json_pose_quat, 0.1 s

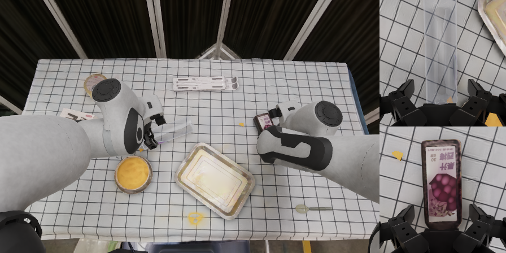R 529 -273 40, 14 6 -99, 35 -94 -1, 85. L 492 173 79, 6 -16 -98, -89 -45 2, 85. Camera 216 21 858, 37 2 -93, 9 -100 1
{"right": {"position": [0.529, -0.273, 0.040], "rotation": [0.018, -0.981, -0.176, -0.077], "gripper": 0.085}, "left": {"position": [0.492, 0.173, 0.079], "rotation": [0.053, 0.847, -0.523, 0.071], "gripper": 0.085}}

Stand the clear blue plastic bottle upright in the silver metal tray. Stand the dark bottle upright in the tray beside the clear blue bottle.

{"right": {"position": [0.538, -0.271, 0.020], "rotation": [0.014, -0.980, -0.181, -0.084]}, "left": {"position": [0.493, 0.169, 0.057], "rotation": [0.045, 0.853, -0.516, 0.073]}}
